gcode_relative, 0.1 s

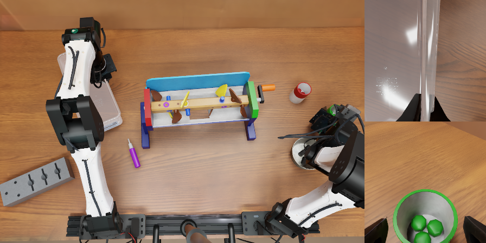R 344 -497 65, 73 -53 -42, -59 -81 0, 73. L 487 299 86, 5 3 -100, 40 -92 -1, 7. Camera 29 40 917, 33 -1 -94, -2 -100 1

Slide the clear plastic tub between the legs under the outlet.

T1 G91 G1 X0.5 Y0.5 Z-2.8 A0.1 B0.2 C0.0 S71.5
T2 G91 G1 X-0.6 Y0.0 Z0.6 A0.0 B0.0 C0.0 S0.0
